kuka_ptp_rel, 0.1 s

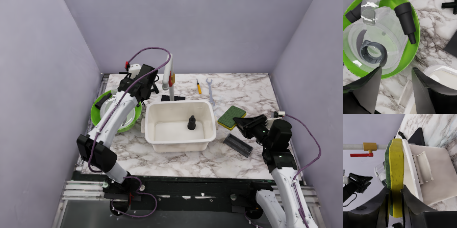R joints 1 42 36 -11 -24 69, 273 -195 257, 85 44 -28, -14 -32 -94, 13. L joints -21 90 97 -67 -41 -34, 351 276 279, 59 49 -64, 49 -85 -20, 49. Camera -162 30 974, 53 8 -85, 10 -99 -3

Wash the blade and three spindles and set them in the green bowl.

R: GRIP(0.0)
L: PTP_REL {A1 -2.51, A2 -2.17, A3 -1.96, A4 0.25, A5 -0.44, A6 -0.83}
L: GRIP(55.1)
